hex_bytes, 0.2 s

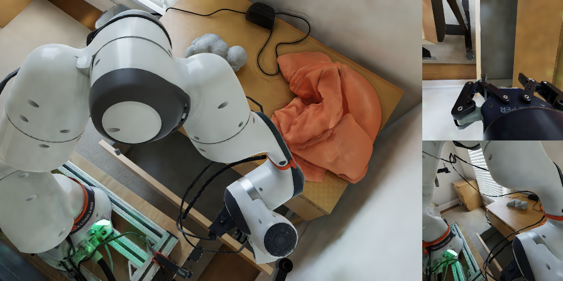R 107 1007 118, -9 96 26, 58 -16 80, 88. Camera 938, 0 94 33, 100 0 0

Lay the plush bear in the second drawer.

9D098168678984E7FC002
